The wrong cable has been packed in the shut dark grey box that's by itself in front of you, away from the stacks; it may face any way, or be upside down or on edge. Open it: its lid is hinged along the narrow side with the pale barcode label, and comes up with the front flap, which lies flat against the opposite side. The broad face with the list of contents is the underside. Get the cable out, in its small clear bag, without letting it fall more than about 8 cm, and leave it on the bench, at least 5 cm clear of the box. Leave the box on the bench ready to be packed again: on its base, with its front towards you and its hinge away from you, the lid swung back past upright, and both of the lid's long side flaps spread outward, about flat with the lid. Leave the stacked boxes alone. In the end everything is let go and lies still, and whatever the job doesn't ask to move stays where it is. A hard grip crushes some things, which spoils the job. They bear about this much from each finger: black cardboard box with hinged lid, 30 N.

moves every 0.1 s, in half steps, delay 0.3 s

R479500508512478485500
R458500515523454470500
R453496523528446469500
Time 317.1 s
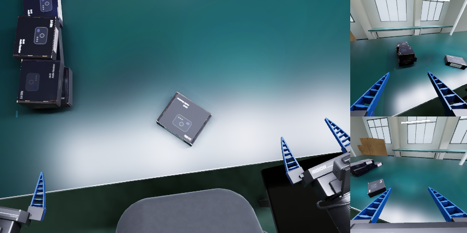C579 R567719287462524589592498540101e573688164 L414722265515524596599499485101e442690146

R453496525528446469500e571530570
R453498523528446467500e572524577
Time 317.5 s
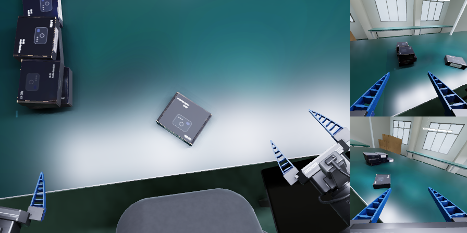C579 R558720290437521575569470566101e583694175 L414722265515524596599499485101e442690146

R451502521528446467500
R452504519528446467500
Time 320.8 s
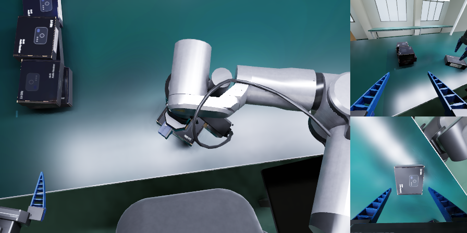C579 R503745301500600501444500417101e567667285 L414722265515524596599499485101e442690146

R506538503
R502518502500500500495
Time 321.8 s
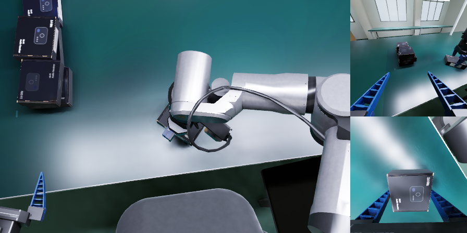C579 R504756300500600500444500417093e566668285 L414722265515524596599499485101e442690146

R500502500
hold
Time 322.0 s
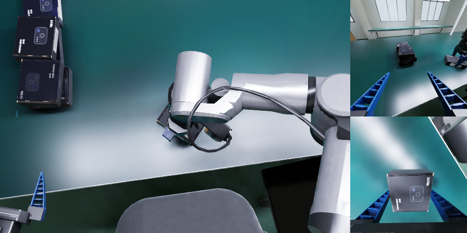C579 R504756300500600500444500417093e566668285 L414722265515524596599499485101e442690146

hold
hold
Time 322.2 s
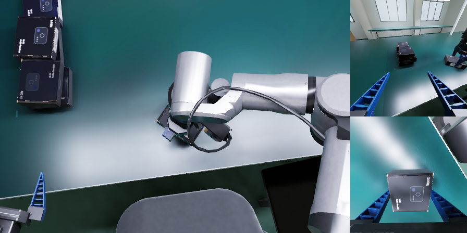C579 R504756300500600500444500417093e566668285 L414722265515524596599499485101e442690146

hold
R502484498500508500500
R502466498500516500500
R502462502500532500500
R501468506502546502500e503460506
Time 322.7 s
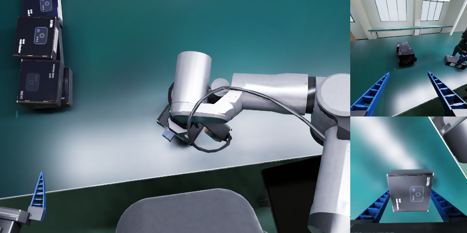C579 R504756300500600500442500419093e566667285 L414722265515524596599499485101e442690146

R504480504502552502500e503460506
R509482509502550498500
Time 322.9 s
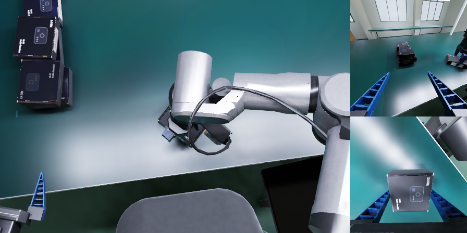C579 R505753300501600500433500426093e567665285 L414722265515524596599499485101e442690146

R508486503500550500500
R506488503500552500500
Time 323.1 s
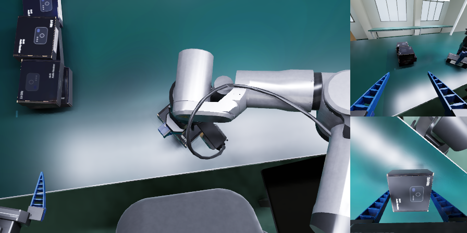C579 R505751300500600500419500441093e567663286 L414722265515524596599499485101e442690146

R504492502500552500500e502480502
R504494500502552500500e500476504
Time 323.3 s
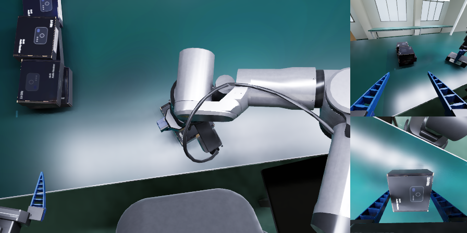C579 R506750300500600500410500457093e568661286 L414722265515524596599499485101e442690146

R508494505502550500500
R506496505502550500500
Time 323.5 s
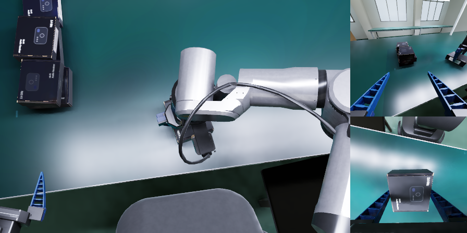C579 R506750299500600499403500476093e568660286 L414722265515524596599499485101e442690146

R506496503502552500500
R504496500500552500500
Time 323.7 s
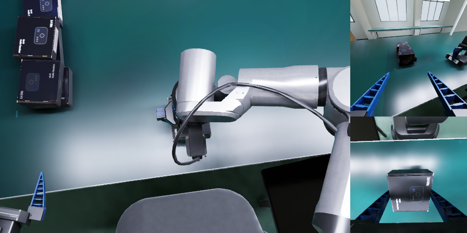C579 R507749299500600500400500495093e568659286 L414722265515524596599499485101e442690146

R504496502500552500500e500484502
R504496504500552500500e500480502
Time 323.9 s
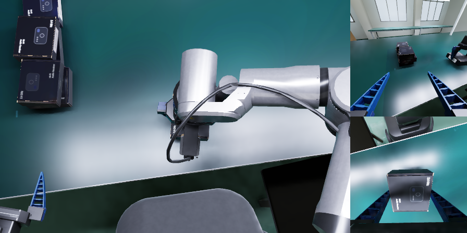C579 R508749299500600500401500515093e569659286 L414722265515524596599499485101e442690146

R507496507502550500500
R506496505502552500500
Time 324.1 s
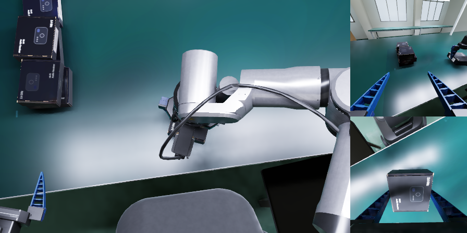C579 R508749298500600499406500535093e569658286 L414722265515524596599499485101e442690146

R506498503502552500500
R504500502502552500500
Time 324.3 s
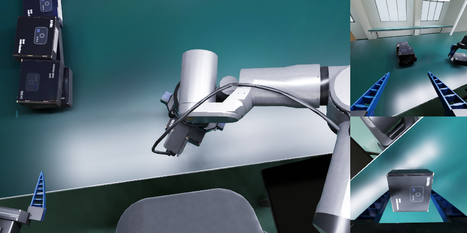C579 R509749299500600500415500552093e569657286 L414722265515524596599499485101e442690146

R506502503500552500500
R506504501500550502500e502492500
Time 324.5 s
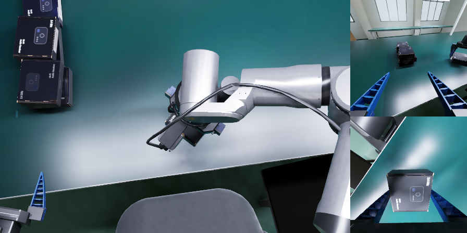C579 R510749299500600500427500568093e569657286 L414722265515524596599499485101e442690146

R504508502500552502500e500492500
R506508505502552498500
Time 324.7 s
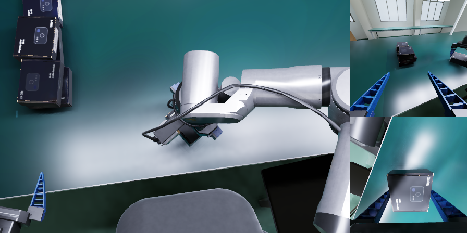C579 R510750299500600500442500581093e569658286 L414722265515524596599499485101e442690146

R502514504502530500500
R500524502
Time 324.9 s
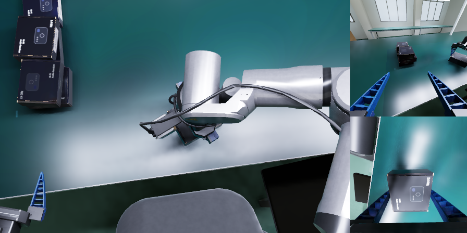C579 R511751298500600499459500591093e570657286 L414722265515524596599499485101e442690146

R502524502
R500520502
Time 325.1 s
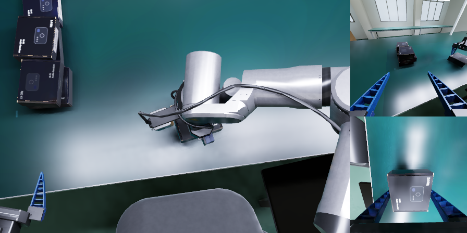C579 R511752299500600500471500596093e569658286 L414722265515524596599499485101e442690146

R498510502
hold
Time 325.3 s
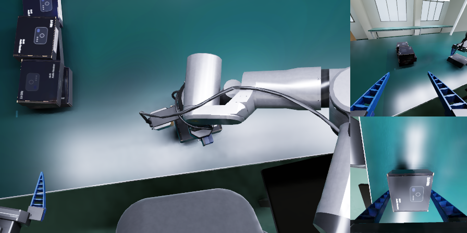C579 R512755299500600500471500596093e569659286 L414722265515524596599499485101e442690146

hold
hold
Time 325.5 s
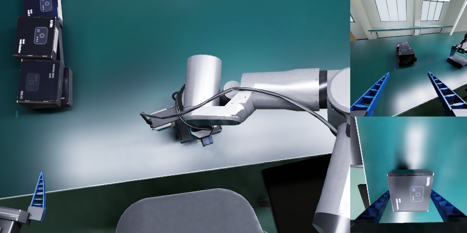C579 R512756299500600500471500596093e569660286 L414722265515524596599499485101e442690146

R498500502500500500514 L532502520494512503500
R498500502500500500508 L564504541487524505500
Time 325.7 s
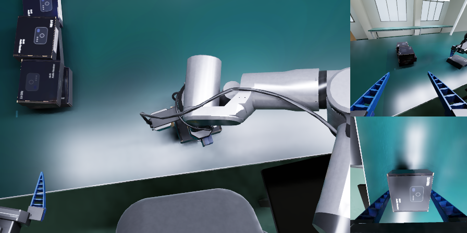C579 R512756299500600500471500596093e569660286 L414722265515524596599499485101e442690146

R506460503500500500506 L583500552487532507500e388488516
R512420503 L581500551485532506500e380492531
